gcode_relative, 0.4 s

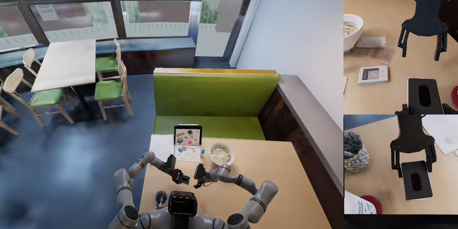R 301 -130 121, 11 32 -94, 94 -34 0, 65. L 327 -13 96, -12 -70 -71, -98 17 0, 61. Camera -73 56 1288, 65 2 -76, 6 -100 2

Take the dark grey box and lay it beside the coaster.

T1 G91 G1 X-4.4 Y3.4 Z0.1 A0.1 B0.0 C4.7 S65.6
T2 G91 G1 X-5.6 Y-1.7 Z7.8 A0.2 B0.0 C-2.7 S20.9
